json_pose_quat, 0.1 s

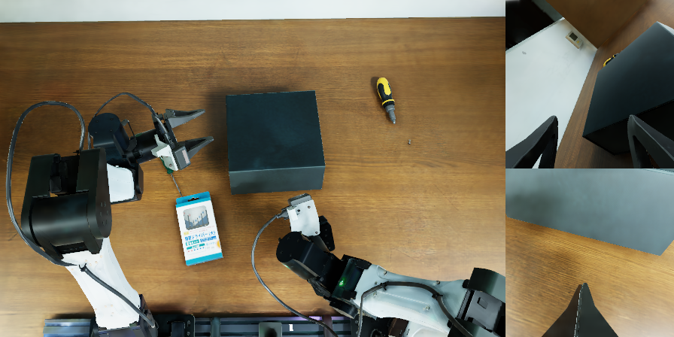R 218 -46 48, 71 23 -66, 32 -95 2, 0. L 392 136 137, 35 -93 -3, -65 -22 -73, 57. Camera 23 36 903, 34 0 -94, -1 -100 0
{"right": {"position": [0.218, -0.046, 0.048], "rotation": [0.059, -0.899, -0.153, -0.407], "gripper": 0.000}, "left": {"position": [0.392, 0.136, 0.137], "rotation": [0.136, 0.380, -0.608, 0.684], "gripper": 0.057}}

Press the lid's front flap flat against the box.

{"right": {"position": [0.219, -0.045, 0.050], "rotation": [0.063, -0.898, -0.153, -0.409]}, "left": {"position": [0.385, 0.143, 0.146], "rotation": [0.129, 0.369, -0.613, 0.687], "gripper": 0.056}}
